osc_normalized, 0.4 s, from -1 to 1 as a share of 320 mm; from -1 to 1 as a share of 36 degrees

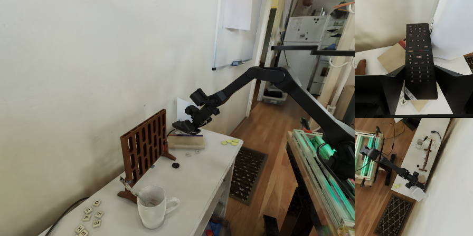R 543 -211 79, 54 -23 -81, -40 -92 0, 50. Camera 330 565 502, 32 -86 -41, -94 -35 1

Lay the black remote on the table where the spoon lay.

[-0.199, 0.072, 0.173, 0.001, 0.000, 0.245, 0.03]
